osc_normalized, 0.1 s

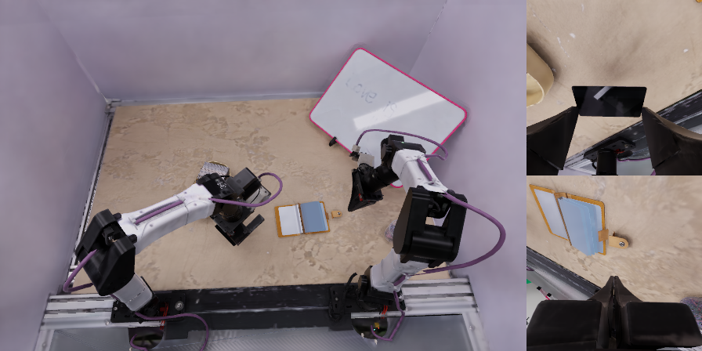R 252 -290 79, 1 47 -88, 9 -88 -46, 0. L 194 73 82, 8 -9 -99, -74 -68 0, 85. Camera -86 -27 938, 47 0 -88, -4 -100 -2

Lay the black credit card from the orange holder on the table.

[-0.005, 0.083, -0.025, -0.021, 0.000, -0.008, 1.00, -0.002, 0.051, -0.005, 0.000, -0.002, 0.077, -0.82]
